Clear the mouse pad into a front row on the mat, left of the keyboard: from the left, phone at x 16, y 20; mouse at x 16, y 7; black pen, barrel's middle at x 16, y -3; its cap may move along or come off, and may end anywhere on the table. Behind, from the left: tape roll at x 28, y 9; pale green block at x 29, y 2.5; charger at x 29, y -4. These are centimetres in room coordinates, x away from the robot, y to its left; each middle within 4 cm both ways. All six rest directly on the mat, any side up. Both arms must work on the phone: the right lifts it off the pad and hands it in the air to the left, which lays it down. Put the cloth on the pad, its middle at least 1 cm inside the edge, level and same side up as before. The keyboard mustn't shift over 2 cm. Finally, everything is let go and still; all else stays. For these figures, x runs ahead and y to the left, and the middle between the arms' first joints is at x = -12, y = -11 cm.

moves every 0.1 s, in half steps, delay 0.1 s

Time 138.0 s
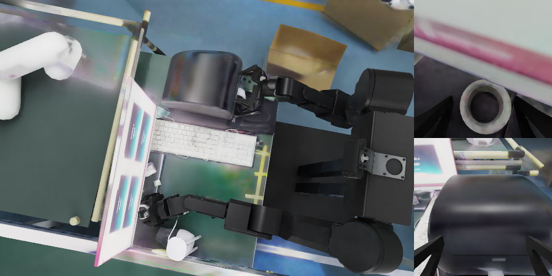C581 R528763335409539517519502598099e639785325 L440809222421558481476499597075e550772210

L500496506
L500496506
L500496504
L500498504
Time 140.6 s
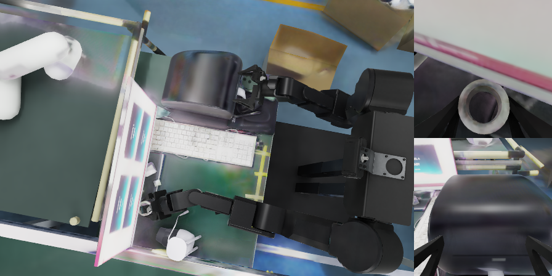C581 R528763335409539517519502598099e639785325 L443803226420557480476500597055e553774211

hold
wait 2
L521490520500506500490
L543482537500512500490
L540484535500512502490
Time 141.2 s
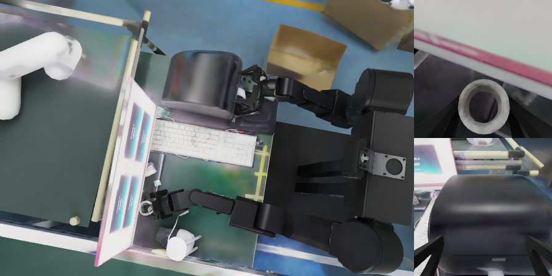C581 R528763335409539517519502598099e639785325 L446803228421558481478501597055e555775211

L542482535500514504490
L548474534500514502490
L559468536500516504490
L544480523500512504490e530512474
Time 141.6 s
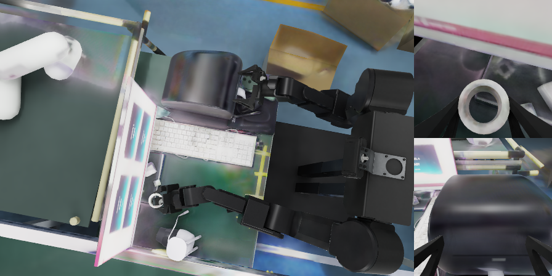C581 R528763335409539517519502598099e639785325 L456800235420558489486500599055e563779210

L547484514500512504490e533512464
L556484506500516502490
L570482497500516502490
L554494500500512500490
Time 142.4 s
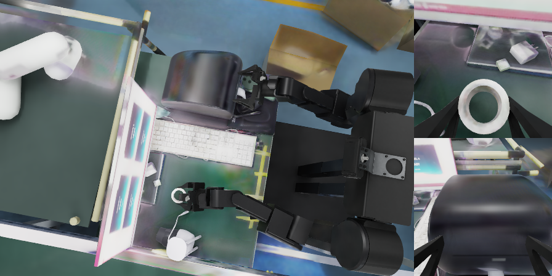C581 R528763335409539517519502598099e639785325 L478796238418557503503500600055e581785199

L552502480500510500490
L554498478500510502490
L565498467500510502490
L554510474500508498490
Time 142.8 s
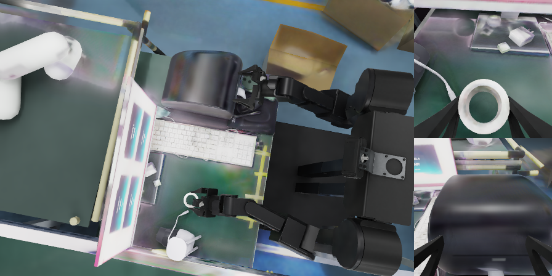C581 R528763335409539517519502598099e639785325 L490798234418557508510500599055e592785190

L544512475500508500490
L534512478500508502490
L538518471498506500490
L538526477
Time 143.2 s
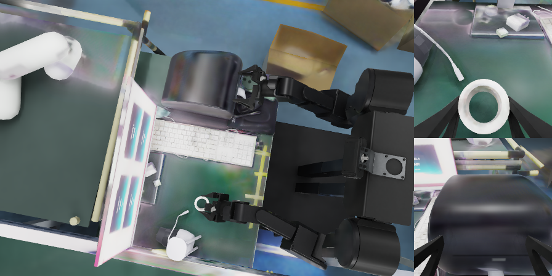C581 R528763335409539517519502598099e639785325 L499800231419557513516500599055e601784183

L517520485
L503518492
L497522492
L501526490500502498490
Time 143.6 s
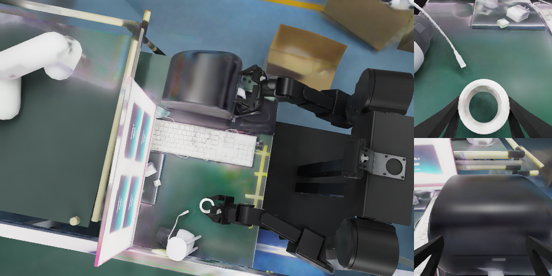C581 R528763335409539517519502598099e639785325 L503803230418556514517500599055e606783181

L503534490
L503534486
L503534488
L503530488
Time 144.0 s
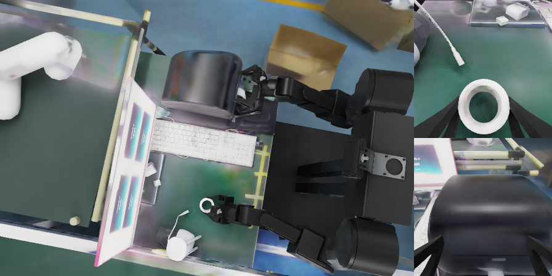C581 R528763335409539517519502598099e639785325 L503805230418555515518499598055e606783181

L503524490
L503518490
L501514492
L501514492
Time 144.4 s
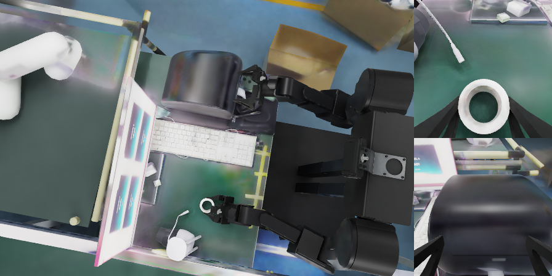C581 R528763335409539517519502598099e639785325 L503807229418555515518499598055e607783180

L501514492
L501512492
L501508492
L500504496
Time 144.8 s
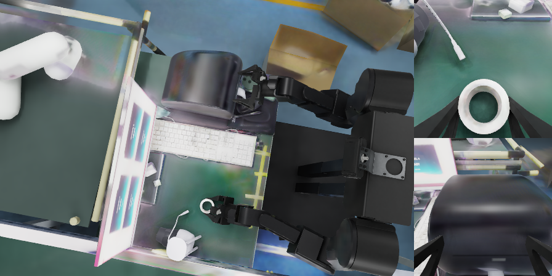C581 R528763335409539517519502598099e639785325 L503808229419557515518499598055e607782180

hold
hold
hold
L500500500500500500518
L500500500500500500518
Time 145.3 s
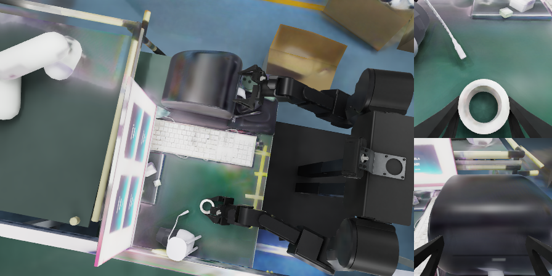C581 R528763335409539517519502598099e639785325 L503809228419557515518499598055e607782180

L500500500500500500517
hold
hold
hold
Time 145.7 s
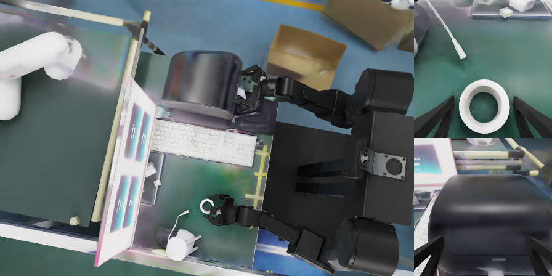C581 R528763335409539517519502598099e639785325 L503809228419557515518499598071e607782180

hold
L502474502
L506446502500498500500
L474436520500490504500
L445442538500484506500
L430456557506484504500
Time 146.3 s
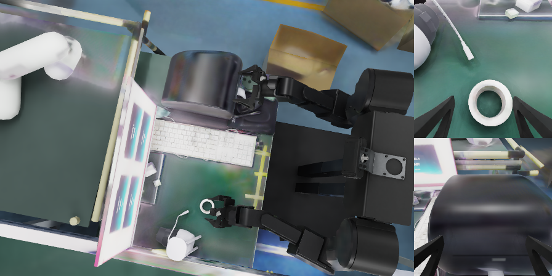C581 R528763335409539517519502598099e639785325 L502804227420560508512502599071e605783182

L429470567506486500500
L436484551500484498500
L432486553500482498500
L432482557502484498500
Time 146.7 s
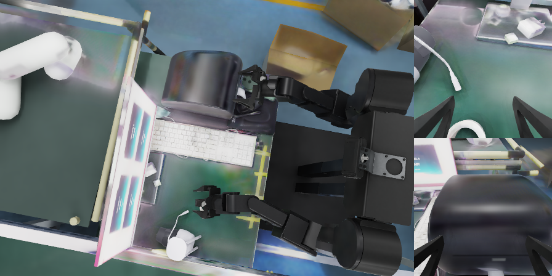C581 R528763335409539517519502598099e639785325 L490800235420560499499501600071e592786196

L431484559502484496500
L432484553500484498500
L432486555500484498500
L436488551500484496500e416472556
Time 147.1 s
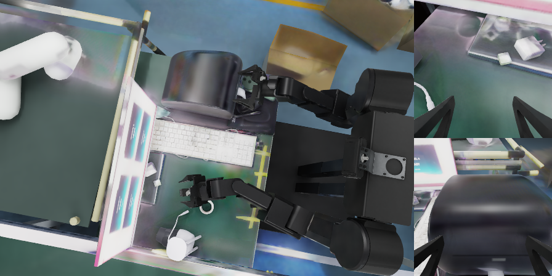C581 R528763335409539517519502598099e639785325 L477798243422562490487500599071e578785210

L445490544500486496500e421470540
L453486541498494500500
L466502526
L476512524502498498500
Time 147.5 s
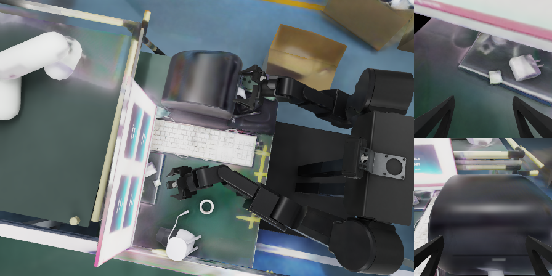C581 R528763335409539517519502598099e639785325 L468796248424563482478501597071e566780218

L481512517e468484504
L479504512e464484495
L477492514
L478496502498498502500
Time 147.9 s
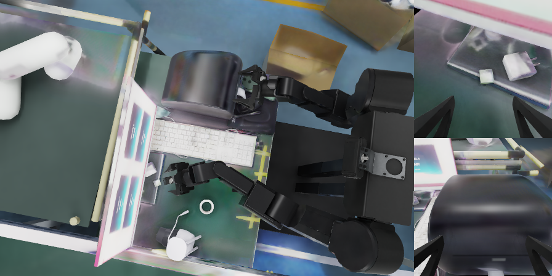C581 R528763335409539517519502598099e639785325 L465800252426565483477500597071e562778219

L482500503
L481500509
L483494509e472486496
L489492507e477488492
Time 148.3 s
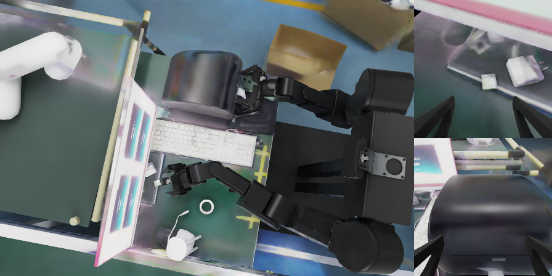C581 R528763335409539517519502598099e639785325 L463803251427565481475500597071e560777219

L487480509496502506500
L490484501
L492484505
L492484505
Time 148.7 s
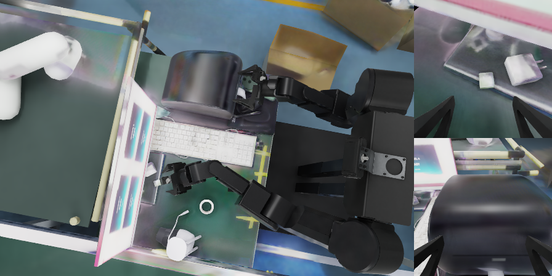C581 R528763335409539517519502598099e639785325 L463803252427565481475500597071e558776219

L492486505
L496490506
L500496502
hold
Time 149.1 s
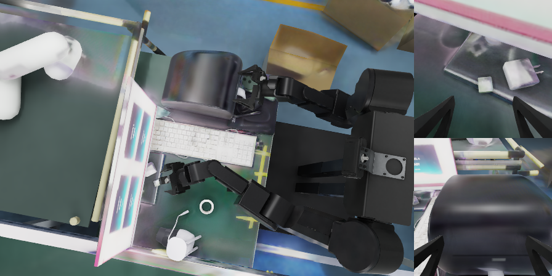C581 R528763335409539517519502598099e639785325 L462801252426564481475500597071e557776219

hold
hold
L486512499500496500473
L476522496500492500473
L474532496502490496485
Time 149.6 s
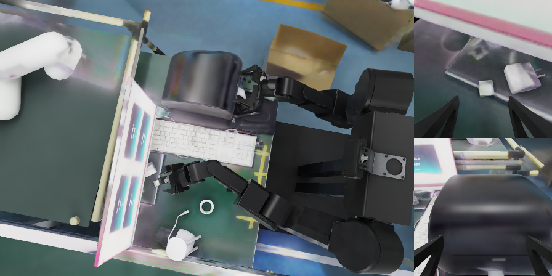C581 R528763335409539517519502598099e639785325 L460802251425562479474501597051e556775219

L482528501504492496500
L488528501502494494500e475484506
L490524499502496494500e476484498
L486514499498498498500
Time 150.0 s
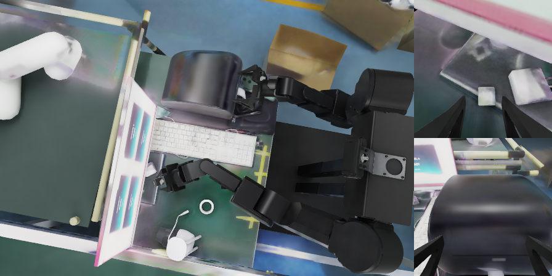C581 R528763335409539517519502598099e639785325 L456806251427564476469500595044e553772222

L486514493
L490520495
L492520493502494496500
L494514496
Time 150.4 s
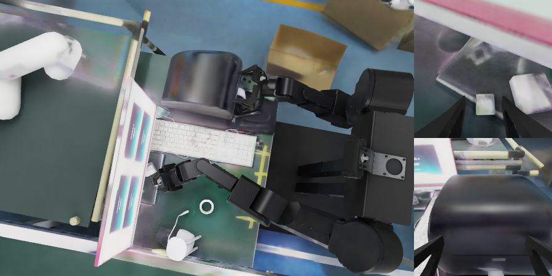C581 R528763335409539517519502598099e639785325 L453808250427563474468501595044e550770223

L498508504e486490497
L501504508e490494495
L498500504
hold
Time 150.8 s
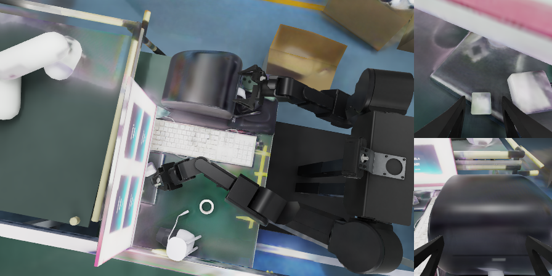C581 R528763335409539517519502598099e639785325 L454809251428564475467500594044e548769224

hold
hold
hold
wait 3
L500500500500500500460
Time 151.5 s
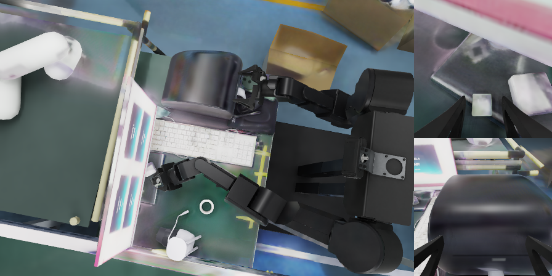C581 R528763335409539517519502598099e639785325 L453809251428564474466500594044e548769224

L500500500500500500460
L500500500500500500470
L500500500500500500479
L500500500500500500479
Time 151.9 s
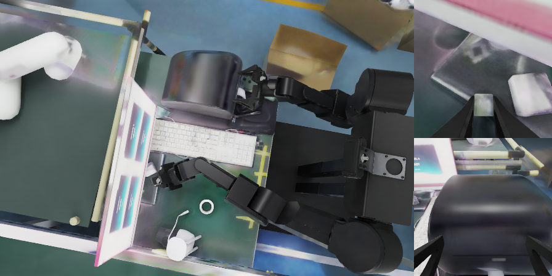C581 R528763335409539517519502598099e639785325 L453809251428564474466500594022e548769224

L500500500500500500479
L504484500
L506468502
L508452503
L508440505500502506490
L506458506500504506490
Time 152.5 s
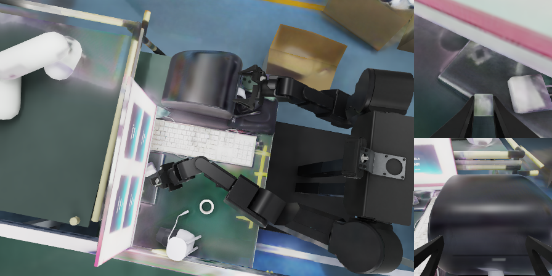C581 R528763335409539517519502598099e639785325 L454806251430566473465501594022e547768223

L504482504500502506490e499502486
L508500499
L506500500
L502496500
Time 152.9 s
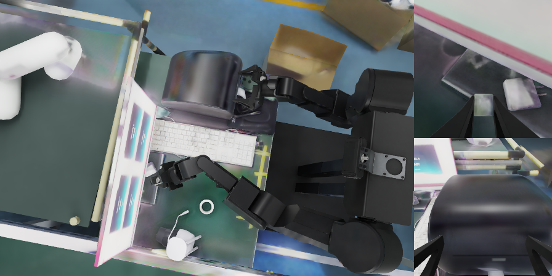C581 R528763335409539517519502598099e639785325 L454801251429565474466500594022e546768221

L504496502
L504498500
hold
L504504498
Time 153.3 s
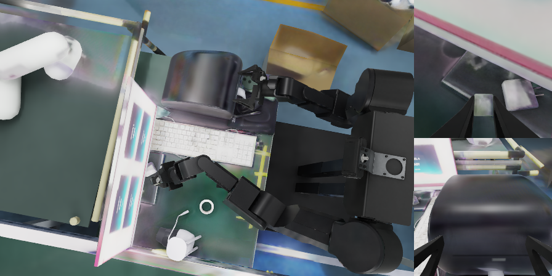C581 R528763335409539517519502598099e639785325 L454800252428564474466499594022e546768220

L502504498
hold
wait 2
L528500496500506500490
L557502492500512500490
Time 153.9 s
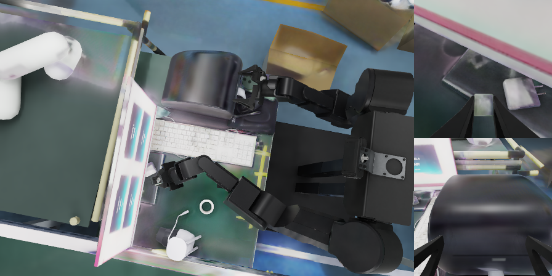C581 R528763335409539517519502598099e639785325 L455800251428564475467500594022e548769219

L577506490500514502490
L577502492500514502490
L570488501504514502490
L540482505504510504490
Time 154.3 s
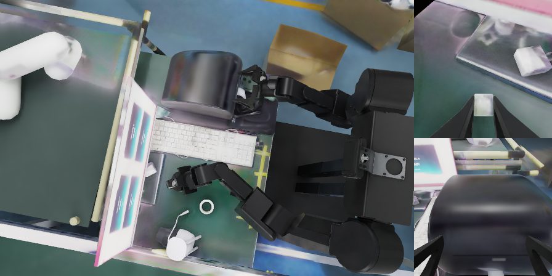C581 R528763335409539517519502598099e639785325 L468803249427565479474502596022e556775211

L542488499504510504490
L556494496502512502490
L577498492500514500490
L550502498500510500490
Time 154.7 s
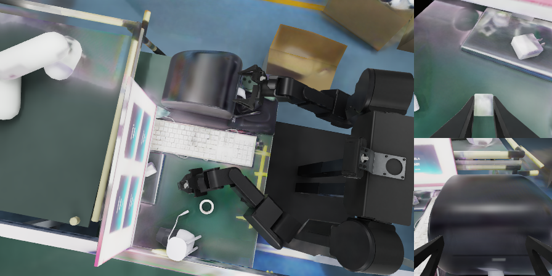C581 R528763335409539517519502598099e639785325 L480801247425564485481501598022e564779202

L544492501502510502490
L552488502504512502490
L573494495502514502490
L555508494500510498490
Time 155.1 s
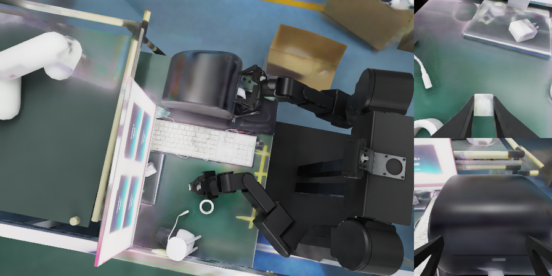C581 R528763335409539517519502598099e639785325 L491801246424564491488500599022e571781196

L540510501502508500490
L530506502504508502490
L540516501502508500490
L540526497500508496490
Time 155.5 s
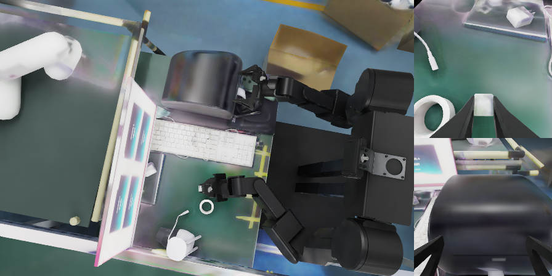C581 R528763335409539517519502598099e639785325 L499803245422563495494501600022e578782191

L520524501
L504516502
L500520502
L504524502
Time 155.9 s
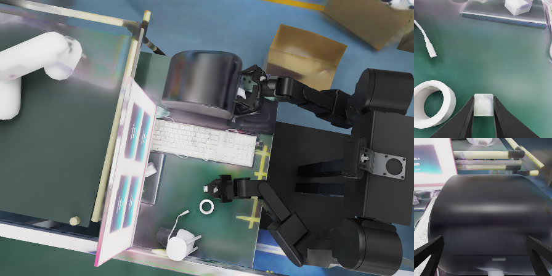C581 R528763335409539517519502598099e639785325 L503806245422563498497500600022e583783188

L504528500
L502530498
L502530496
L502524498
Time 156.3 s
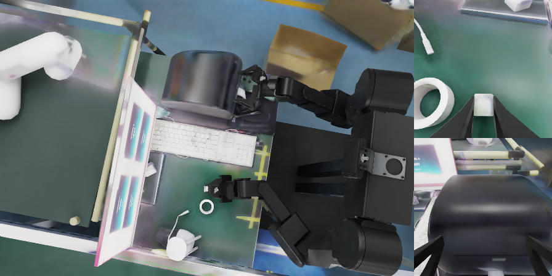C581 R528763335409539517519502598099e639785325 L503808245422562498498501600022e584783188

L502518498
L500514500
L500512502
L500512500
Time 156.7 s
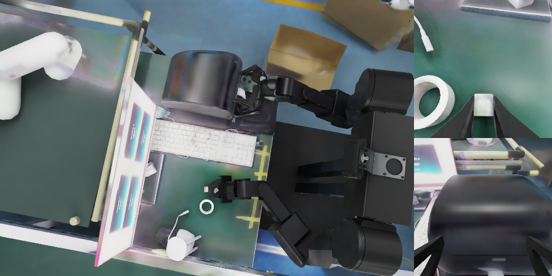C581 R528763335409539517519502598099e639785325 L503810245422562497498501600022e584783188

L500512502
L500508502
L502504504
L500500502
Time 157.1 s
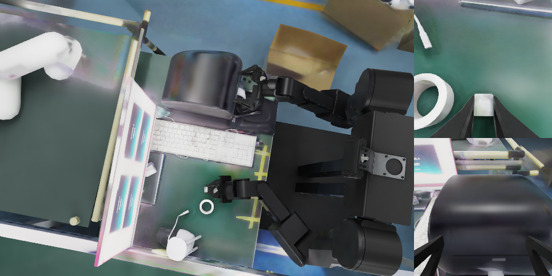C581 R528763335409539517519502598099e639785325 L503811244423564497497501600022e584783188

hold
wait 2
L500500500500500500529
L500500500500500500529
L500500500500500500526
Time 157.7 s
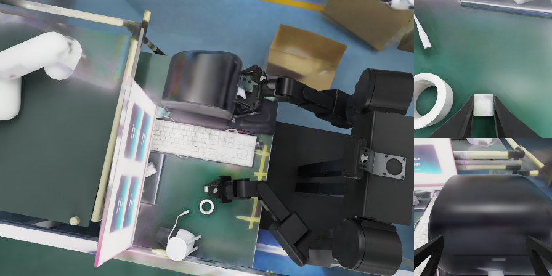C581 R528763335409539517519502598099e639785325 L503811245423564497497501600034e584783189

L500500500500500500507
hold
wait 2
L498476506500498500500
L493452512
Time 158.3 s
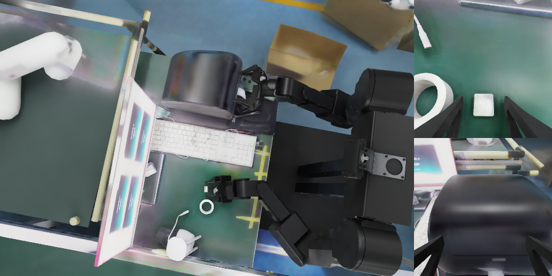C581 R528763335409539517519502598099e639785325 L504811244424565497496501600050e583783189

L462444527502496506500
L433444543503494512500
L421456544501492510500
L427476537498490506500
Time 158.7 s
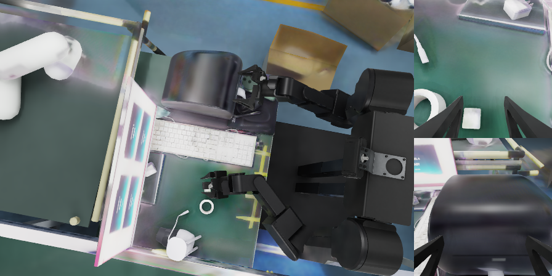C581 R528763335409539517519502598099e639785325 L499805248424564495493500600050e578783193

L428480525496488506500
L426478529498490504500
L451480518498494504500
L449482516498492504500
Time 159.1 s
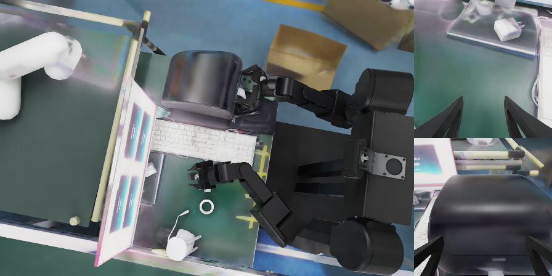C581 R528763335409539517519502598099e639785325 L485801256423563490487500599050e567781206

L442484520498490504500
L429480533498490504500
L448474524500494504500
L451484516498494502500
